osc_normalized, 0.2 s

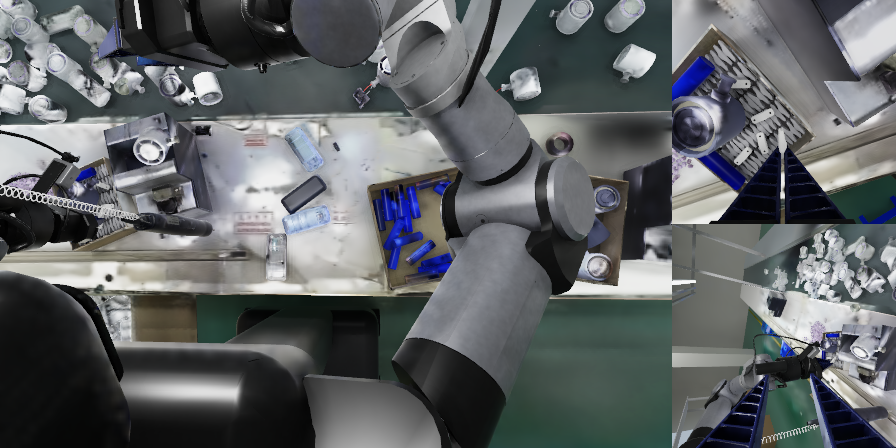R 382 61 454, 11 92 -38, 27 -40 -88, 44. L 241 328 95, 20 -7 -98, -34 -94 0, 6. Camera 154 -198 855, 10 6 -99, 0 -100 -6

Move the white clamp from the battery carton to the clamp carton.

[0.000, 0.000, 0.000, 0.000, 0.000, 0.000, 0.14, -0.005, 0.000, -0.056, 0.000, 0.000, 0.000, 1.00]
